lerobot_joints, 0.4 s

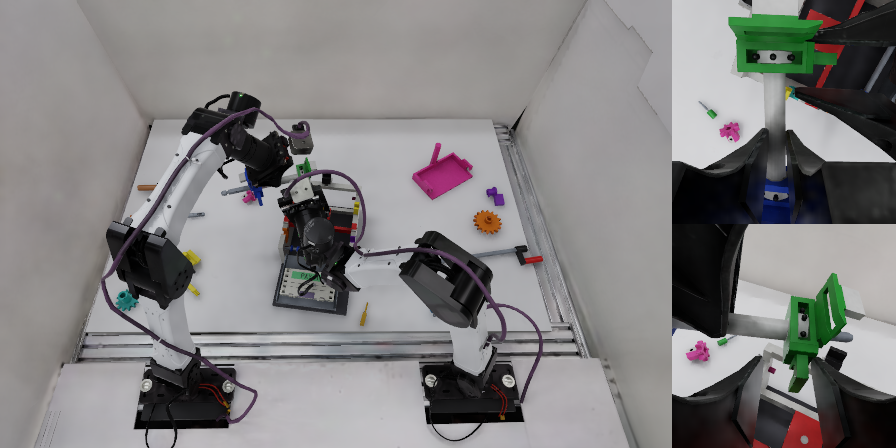R joints 55 111 60 58 41 -15, 387 57 200, 96 25 9, 23 -95 19, 38. L joints -21 111 117 -69 24 51, 399 111 224, 25 -53 -81, -96 -26 -12, 16. Camera -170 -14 946, 53 -1 -85, -1 -100 0
{"right_j1.pos": 55.5, "right_j2.pos": 111.5, "right_j3.pos": 60.3, "right_j4.pos": 57.7, "right_j5.pos": 41.1, "right_j6.pos": -15.4, "right_grip.pos": 40, "left_j1.pos": -20.9, "left_j2.pos": 111.0, "left_j3.pos": 116.5, "left_j4.pos": -68.7, "left_j5.pos": 24.3, "left_j6.pos": 51.1, "left_grip.pos": 17}

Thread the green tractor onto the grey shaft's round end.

{"right_j1.pos": 54.9, "right_j2.pos": 110.3, "right_j3.pos": 58.6, "right_j4.pos": 57.9, "right_j5.pos": 40.7, "right_j6.pos": -15.2, "right_grip.pos": 40, "left_j1.pos": -20.8, "left_j2.pos": 110.8, "left_j3.pos": 116.1, "left_j4.pos": -68.7, "left_j5.pos": 24.4, "left_j6.pos": 51.2, "left_grip.pos": 0}
